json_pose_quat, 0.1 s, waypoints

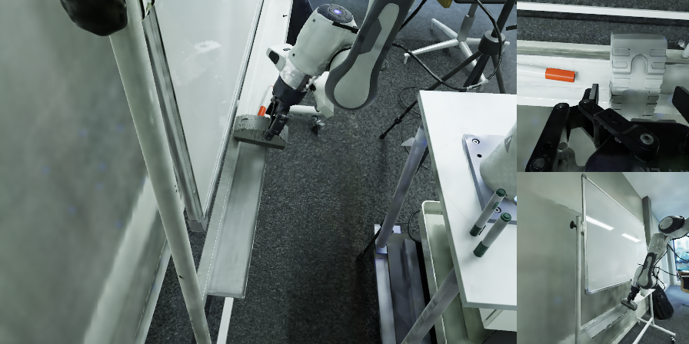R 562 -124 69, 38 0 -93, -1 100 0, 88. Camera 513 692 846, 6 -65 -76, -100 -9 0
{"arm": {"position": [0.562, -0.124, 0.069], "rotation": [0.193, -0.004, 0.981, -0.001], "gripper": 0.088}}

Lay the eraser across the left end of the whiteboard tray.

{"arm": {"position": [0.573, -0.126, 0.052], "rotation": [0.197, -0.009, 0.980, -0.006]}}
